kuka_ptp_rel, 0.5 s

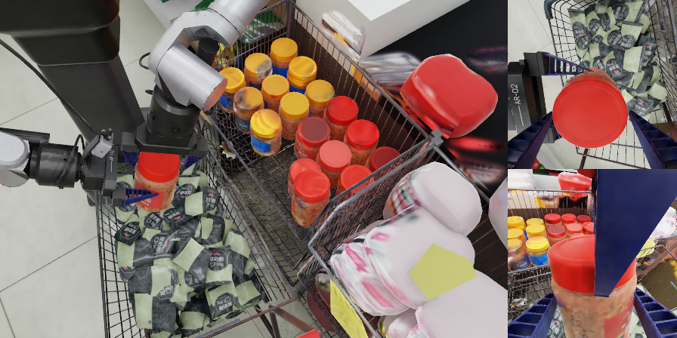R joints -72 -32 86 -86 24 -14 -15, 329 199 292, -3 94 -33, 98 9 17, 87. L joints 91 125 88 -120 -69 -51 49, 324 219 336, 2 -33 -94, -3 94 -33, 103. Camera 781 389 1142, -47 3 -88, 8 100 -1

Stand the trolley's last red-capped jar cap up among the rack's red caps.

R: PTP_REL {A1 0.08, A2 -0.05, A3 0.00, A4 -0.09, A5 0.07, A6 0.01, A7 -0.05}
R: GRIP(103.0)
L: PTP_REL {A1 0.14, A2 -0.27, A3 -0.06, A4 -0.12, A5 -0.01, A6 0.36, A7 0.09}
L: GRIP(47.2)
